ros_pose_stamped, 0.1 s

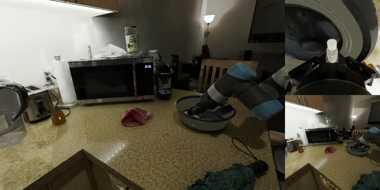R 485 19 41, 58 -9 -81, 34 93 14, 34. Camera 328 627 390, 54 -76 -36, -82 -57 -5
pose: {position: {x: 0.4850, y: 0.0185, z: 0.0414}, orientation: {x: 0.184, y: 0.933, z: 0.012, w: 0.308}}
gripper: {position: 0.0341}

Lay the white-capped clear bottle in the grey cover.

pose: {position: {x: 0.4849, y: 0.0189, z: 0.0343}, orientation: {x: 0.185, y: 0.934, z: 0.012, w: 0.306}}
gripper: {position: 0.0001}
